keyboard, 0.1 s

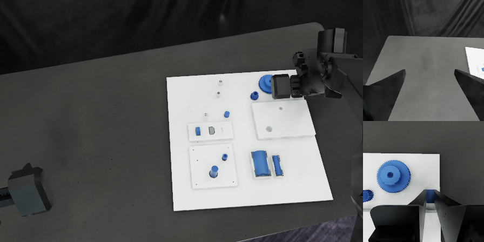R 313 719 464, -4 90 43, 100 0 8, 9. L -290 458 138, -17 64 75, 97 -2 23, 86. Camera 749, -1 89 45, 100 1 0

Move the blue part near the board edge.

R> a1 r6 s1 x6
